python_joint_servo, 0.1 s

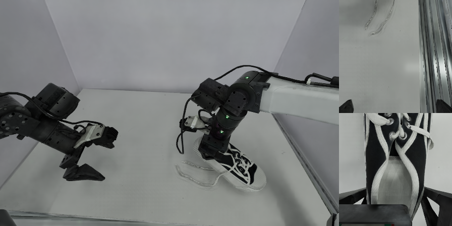R joints 51 101 89 -66 5 -16, 247 -122 167, 18 10 -98, -91 40 -13, 76. L joints -34 67 54 -49 33 47, 173 179 192, 2 -65 -76, -100 -1 -1, 92. Camera -89 3 594, 75 1 -66, 2 -100 1
right.servo_j([0.886, 1.766, 1.555, -1.159, 0.084, -0.283])
right.gripper.move(0.076)
left.servo_j([-0.587, 1.164, 0.936, -0.862, 0.572, 0.815])
left.gripper.move(0.092)

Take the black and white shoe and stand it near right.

right.servo_j([0.916, 1.811, 1.473, -1.303, 0.105, -0.488])
right.gripper.move(0.036)
left.servo_j([-0.587, 1.164, 0.936, -0.861, 0.572, 0.815])
left.gripper.move(0.093)
